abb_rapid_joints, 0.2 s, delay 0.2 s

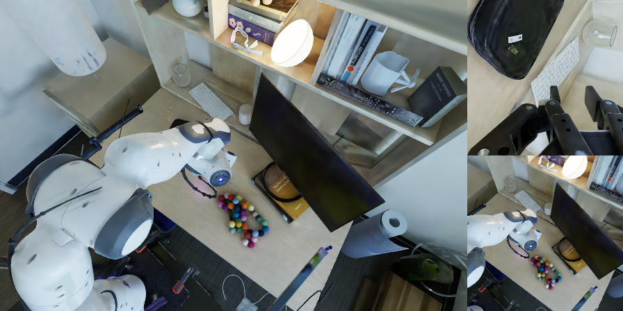R joints -2 26 11 -121 105 145 -61, 634 192 172, 46 69 -55, 22 51 83, 32. Camera 282 -257 1076, 35 29 -89, 64 -76 0
MoveAbsJ [-2.3,26.3,11.3,-120.9,104.8,144.6,-61.2], vmax, fine, tool0;
g_MoveTo 31.8;

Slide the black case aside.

MoveAbsJ [-4.9,40.2,10.3,-110.3,108.6,137.3,-63.7], vmax, fine, tool0;
g_MoveTo 32.2;
